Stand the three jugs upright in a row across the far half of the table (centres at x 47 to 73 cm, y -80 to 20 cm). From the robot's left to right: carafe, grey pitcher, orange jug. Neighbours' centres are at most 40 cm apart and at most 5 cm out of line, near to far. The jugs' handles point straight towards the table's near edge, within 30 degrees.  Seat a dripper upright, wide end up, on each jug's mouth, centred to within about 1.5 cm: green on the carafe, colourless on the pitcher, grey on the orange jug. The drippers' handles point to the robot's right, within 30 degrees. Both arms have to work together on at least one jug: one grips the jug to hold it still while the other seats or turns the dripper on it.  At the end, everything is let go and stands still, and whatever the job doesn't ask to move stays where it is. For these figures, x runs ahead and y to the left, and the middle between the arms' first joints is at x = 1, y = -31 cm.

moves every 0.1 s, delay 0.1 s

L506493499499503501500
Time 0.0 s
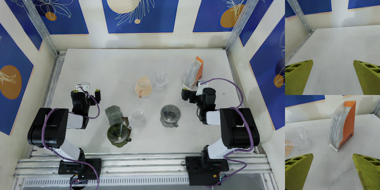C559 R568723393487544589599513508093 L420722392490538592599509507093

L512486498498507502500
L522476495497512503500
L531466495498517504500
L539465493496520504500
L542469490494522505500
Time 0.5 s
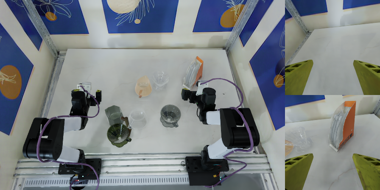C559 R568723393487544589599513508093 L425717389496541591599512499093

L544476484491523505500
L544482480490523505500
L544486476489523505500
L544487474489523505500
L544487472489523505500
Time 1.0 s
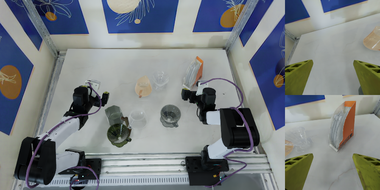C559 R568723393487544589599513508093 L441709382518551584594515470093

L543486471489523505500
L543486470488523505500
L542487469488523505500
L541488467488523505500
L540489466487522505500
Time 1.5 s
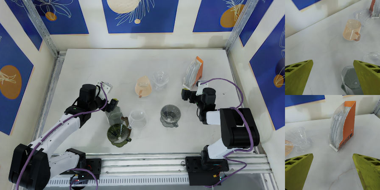C559 R568723393487544589599513508093 L455706374533563570584515447093

L539490465487522506500
L539490466486522506500
L539495466484523507500
L536497467484521508500
L526497473488517506500
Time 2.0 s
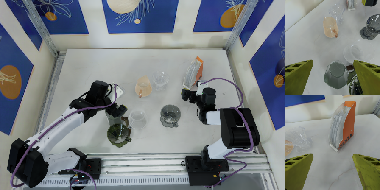C559 R568723393487544589599513508093 L472703362544577547564510424093

L521496475489514505500
L518496478490513504500
L520494480491513503500
L518494482492512503500
L514494485494509502500
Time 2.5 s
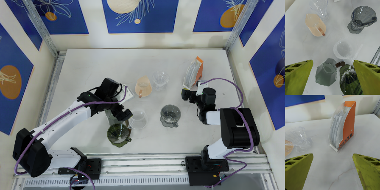C559 R568723393487544589599513508093 L478704356543584533554506416093

L512494487495508501500
L511494488495508501500
L512493488495508501500
L514492488495508501500
L514493488495508500500
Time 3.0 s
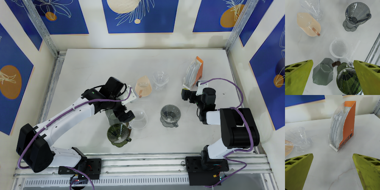C559 R568723393487544589599513508093 L482703354542587526548503412093

L511493489496508500500
L508494491496506500500
L506494492497505499500
L506493493498505499500
L506493493498504498500
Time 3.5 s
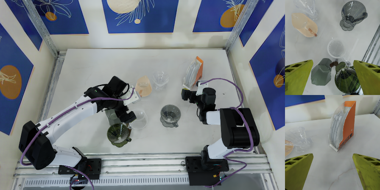C559 R568723393487544589599513508093 L483703352541588523545502411093

L506493494498504498500
L506494495499503498500
L504497496
L502500497
L500500499
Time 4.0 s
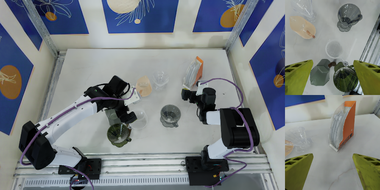C559 R568723393487545589599513508093 L485702351544588520542500409093

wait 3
L505510502500501501500
L511520502
L516530504500502500500
L518535506501502500500
L516534508
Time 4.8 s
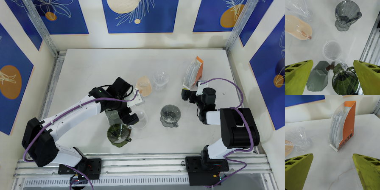C559 R568723393487545589599513508093 L488708350543589516539498408093

L516529509
L513523509503499498500
L511520509503498498500
L508518508502497498500
L507517507502497499500
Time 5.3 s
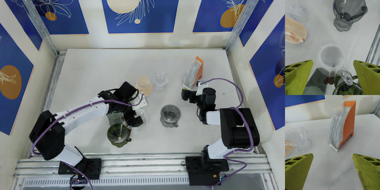C559 R568723393487545589599513508093 L493716352544588516537499407093

L504515506501497499500
L503514505501497500500
L501512504501497500500
L500511502501497500500
L499511501500497501500
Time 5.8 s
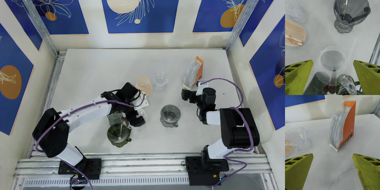C559 R568723393487545589599513508093 L495718353545588517537499407093

L499511501500497501500
L499510502500497501492
L498510502500497501492
L498509502501497501460
L498509502501497501460
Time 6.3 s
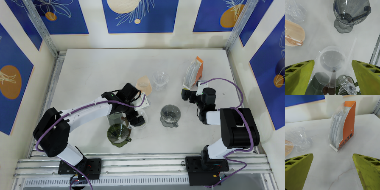C559 R568723393487545589599513508093 L495719353545588517537499407075

L498508501500497501460
L497508501500498501460
L496508500500498502460
L497503500
L497497500
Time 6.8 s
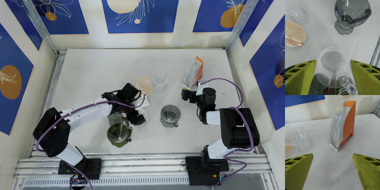C559 R568723393487545589599513508093 L496718354546587518538499408076

L501485499
L506474499
L513458500
L519445504
L514456505
L504474502
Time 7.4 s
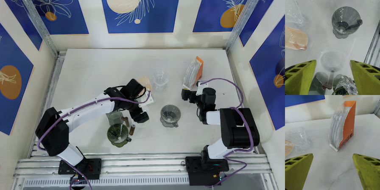C559 R568723393487545589599513508093 L501708353545588518538499407076

L495492499499498502490
L494495499499498502490
L498492502
L499491503
L500491503
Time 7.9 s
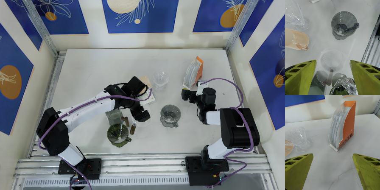C559 R568723393487545589599513508093 L501707353543589516539498408076

L501490504
L502491504
L501493503
L500496501
L499498501
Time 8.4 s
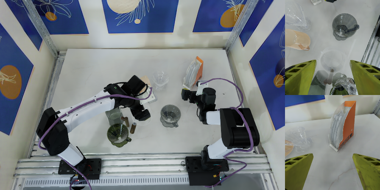C559 R568723393487545589599513508093 L501705353543588518539499408076

L499498501
L499498501
L500498500
L500498500
L500498500
L500498500
L500498500
L500498500
hold
L500498500
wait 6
L497493510500498500490
L493485521500496500490
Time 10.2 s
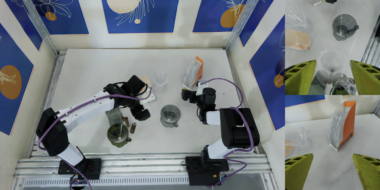C559 R568723393487545589599513508093 L501704353544588518539499408076

L488479532500494500490
L484481537499493501490
L480493534497494503490
L478504529494496505490
L475509526493496505490
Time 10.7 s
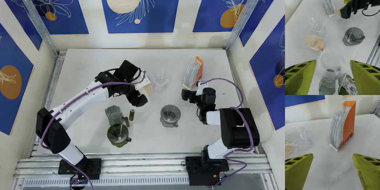C559 R568723393487545589599513508093 L494691369544585529550503414076

L474509526493497504490
L472509525494497503490
L472511525494498502490
L471514524494498501490
L471517523493498501490
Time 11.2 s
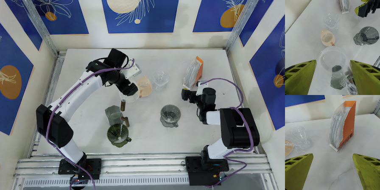C559 R568723393487545589599513508093 L481689381539586532559504419076

L470518522494498500490
L471519521494499500490
L471520521494499499490
L471521521494499499490
L471521521495499499490
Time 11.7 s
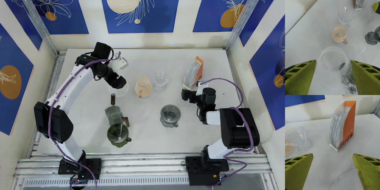C559 R568723393487545589599513508093 L467691389535587534565503424076

L471521521495499499490
L471521522495499498490
L471522523496499498490
L471523522496499498490
L471523523496500498490
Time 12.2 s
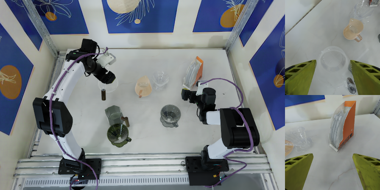C559 R568723393487545589599513508093 L452694398532588536571503430076

R489497498498501499460 L471522525497500497490
R479494496495503499460 L471523525497500497490
R468490494493504498474 L471524524496499497490
R466482496494507498494 L472524525497499496490
R469481498494511498500 L472525525497499496490
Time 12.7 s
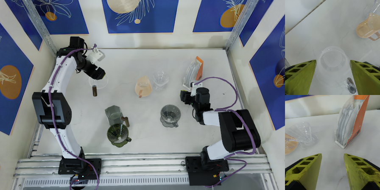C559 R559723391485550585599512511050 L437698407529588538576503435076

R472486496493513497500 L471526523497500496490
R473490493492514497500 L471527525497500496490
R474490492493514497500 L472527525497500496490
R475491493494515497500 L473529524496500496490
R475493493494515496500 L473531522495500496490
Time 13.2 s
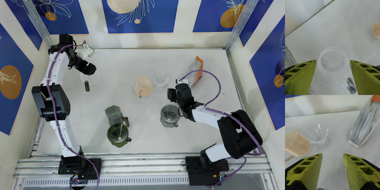C559 R541718389490556582599510505049 L423702418526587541580504440076

R474497493494515495500 L477534518495500495490
R474499491494514495500 L480536514494500495490
R475499491495514495500 L488538507494501495490
R475498491496514495500 L495537506495501495490
R475498491497514494500 L501536502495502495490
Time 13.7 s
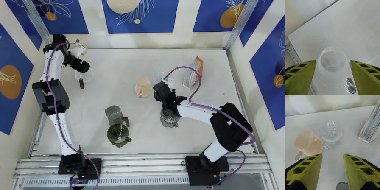C559 R522715387499562579600508495049 L412709425524588541583504444076

R475498490498514494500 L503536502496503495490
R475498490499514493500 L504538501496503495490
R475498490499513493500 L504541499495503495490
R476498490500513492500 L504540499495502495490
R477498489501513492500 L504537499495502495490
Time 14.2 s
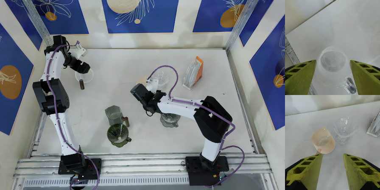C559 R505714384506564577599507486049 L412712425524588542582505444076

R482498490502512491500 L504533499496502495490
R486499490502511491500 L504531499495502495490
R493499492502510490500 L504530498495502495490
R495498493503509490500 L504528498495502495490
R503498495503507491500 L504528498495502495490
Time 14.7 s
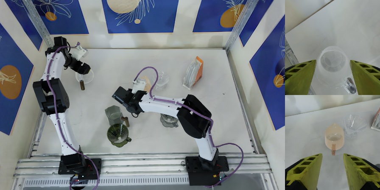C559 R492714382514563576597505478049 L412714426524587542582504443076

R509498495502505491500 L504526497495502495490
R513498497502504492500 L502518497496502497518
R511497499502503492500 L502508498498501498517
R510496500503503493500 L502508497498501499516
R509496500503503493500 L501506497
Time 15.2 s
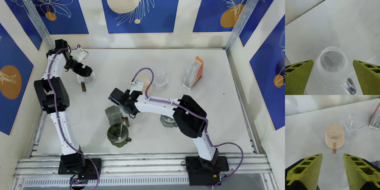C559 R492714381517563576597503476049 L413719426529587540582499442091

R508497500502502494500 L501504497
R505499499501501496500 L500502498
R503500499 L500502498
L500502499
L499498497
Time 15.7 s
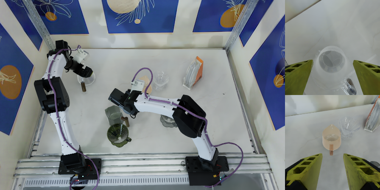C559 R494713381522560577596499473049 L413720425529587539581498442092

L497493496
L495486492
L493479489
L490469485
L490460484
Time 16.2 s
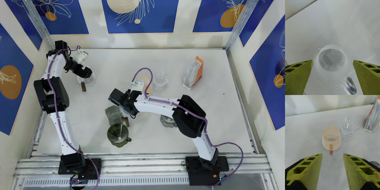C559 R494713381522560577596498473049 L412721424529588537581497442092

L492453486
L494450489504500501500
L496450490505500501500
L497451490505500501500
L497453491505500501500
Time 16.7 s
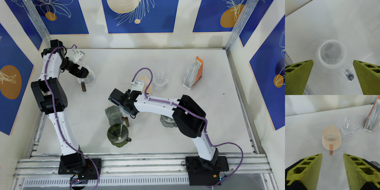C559 R494713381522560577596498473049 L409717421529589535582496442092

L497454492505500501500
L498455492505500501500
L498456492505500501500
L498456492505500501500
L498458492506500501500
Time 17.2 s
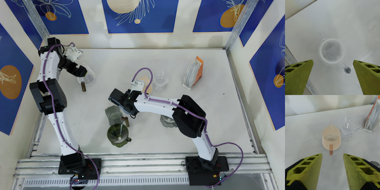C559 R494713381522560577596498473049 L408712420529589534581495442092

L498460493506500501500
L499463494506500501500
L500466494505500501500
L500467495505500501500
L500466495505500501500
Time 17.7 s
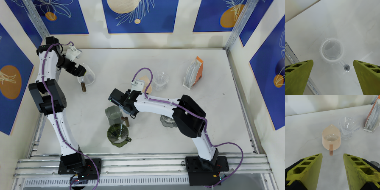C559 R494713381522560577596498473049 L407710419529589534581496442092

L500468497505500501500
L500477498504500500500
L500490498
L500503498
L500508500
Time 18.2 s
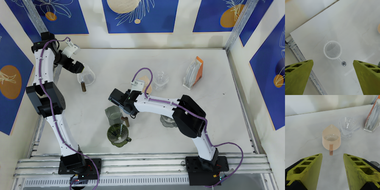C559 R494713381522560577596498473049 L407700418529587539581500442092

L500507501
L500507502
L500507502
L500507502
L500507501
L500506501
L500506502
L500506501
L500506501
L500504501
L500503501
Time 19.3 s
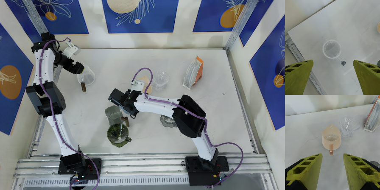C559 R494714381522560577596498474049 L407701417529588538581498442092

L500502501
hold
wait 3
R499511501496500501500
R498523502491500502500
R497531504494501501500
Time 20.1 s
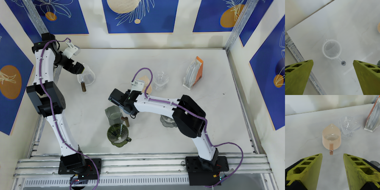C559 R494715381521562576597498474049 L407702417529588538581498442092

R495533505499501500500
R497524510504501500500
R500517513507502501500
R503511515507502501500
R505508518507502500500
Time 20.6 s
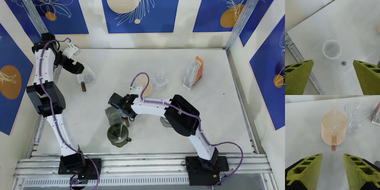C559 R492726381521564573597497475049 L407702418529588538581498442092

R508505519506502499500
R510505519505502499500
R510503517504502498500
R508503514504502498500
R507502511504501498491
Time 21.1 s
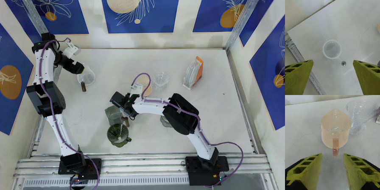C559 R492729385520563575597499475049 L407702418529588538581498442092

R507501509504501498491
R507500509503502498488
R508499509503502498492
R508499509503502498483
R507499509503502498487
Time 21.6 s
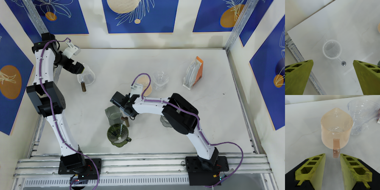C559 R492730386520563575597498475027 L407702418529588538581498442092

R507499508503502499473
R507499508503502499479
R506499506503502499487
R505499505503502498487
R504499502502501498487
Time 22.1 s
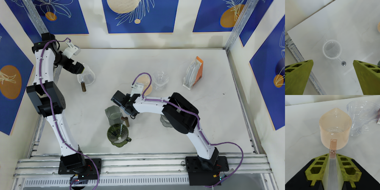C559 R493730387521562576597499474014 L407702418529588538581498442092

R502494500
R500490499
R498483499
R497475499
R492463500
R487453500
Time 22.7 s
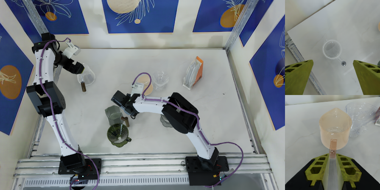C559 R494729388523562575596496474014 L407702418529588538581498442092

R488458500502500502490
R494470499
R499481496
R499483496
R497482498502501502490
